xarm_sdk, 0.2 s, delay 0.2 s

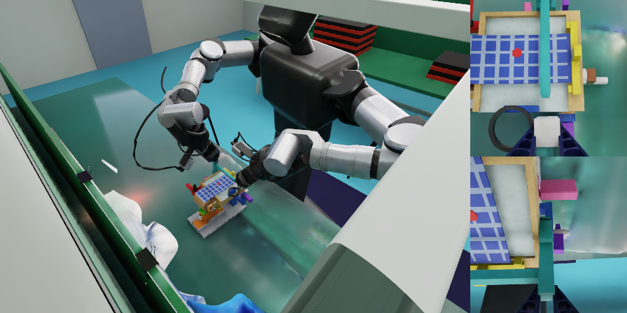R 339 -43 222, -35 -7 -93, 20 -98 0, 12. L 309 102 221, 12 -57 -81, -98 -20 -1, 19. Camera 644 618 871, -39 -65 -65, -86 51 0
right.set_servo_cartesian([339.1, -42.7, 222.4, 179.8, 21.2, 11.3])
right.set_gripper_position(96)
left.set_servo_cartesian([309.1, 102.5, 221.4, -179.6, -36.0, -78.4])
left.set_gripper_position(155)

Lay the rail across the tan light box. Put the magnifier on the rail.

right.set_servo_cartesian([339.0, -42.9, 217.8, 179.3, 21.3, 10.6])
right.set_gripper_position(0)
left.set_gripper_position(0)
